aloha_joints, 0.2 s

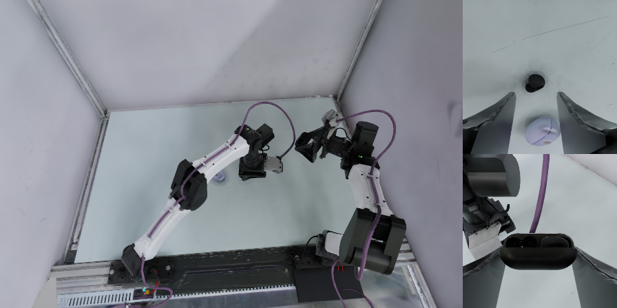R joints -20 69 46 -5 -66 -25, 333 -268 231, 65 73 -18, 75 -67 -1, 68. L joints -50 151 144 -77 6 51, 331 -77 41, -1 -16 -99, -98 19 -2, 44. Camera -186 2 956, 56 -3 -83, -7 -100 -2
[-0.873, 2.633, 2.514, -1.350, 0.107, 0.885, 0.51, -0.344, 1.209, 0.811, -0.079, -1.155, -0.430, 0.80]

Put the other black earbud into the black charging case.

[-0.844, 2.614, 2.453, -1.289, 0.140, 0.701, 0.52, -0.344, 1.209, 0.811, -0.079, -1.155, -0.430, 0.32]
